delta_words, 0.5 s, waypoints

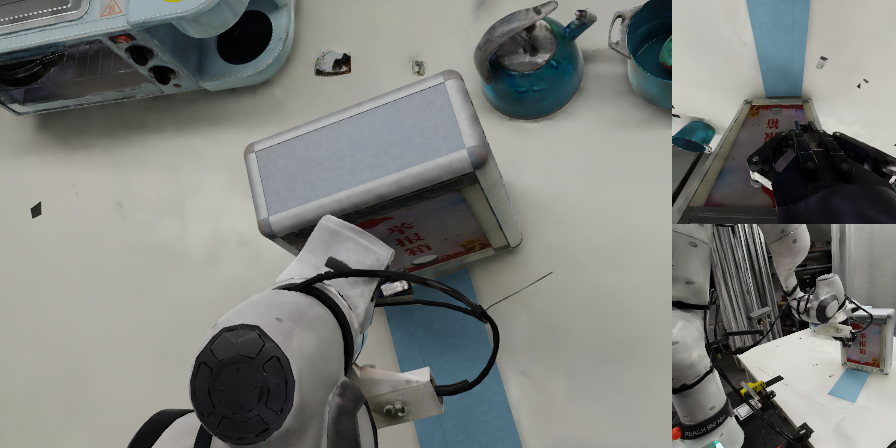R -233 748 185, -6 92 39, -98 2 -20, 21. Camera 894, -31 90 31, 94 33 0

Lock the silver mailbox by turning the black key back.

R left 6 down 2 away 28 ccw 2 close 21
